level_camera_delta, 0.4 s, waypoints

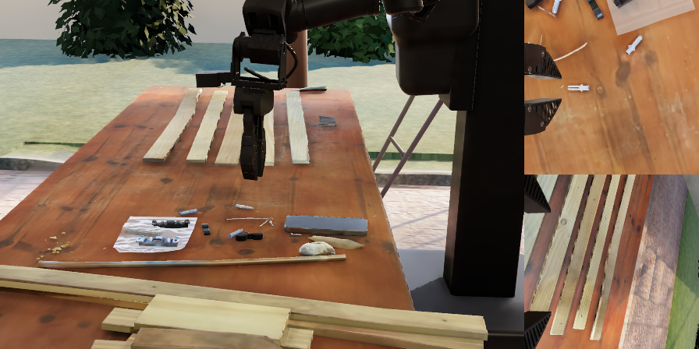R 164 261 2569, -77 60 -23, -30 -1 95, 108. L -13 435 1480, 0 100 0, 33 0 94, 24. Camera 516, 0 29 96, 100 -1 0

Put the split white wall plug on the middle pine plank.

L481558506499501499498
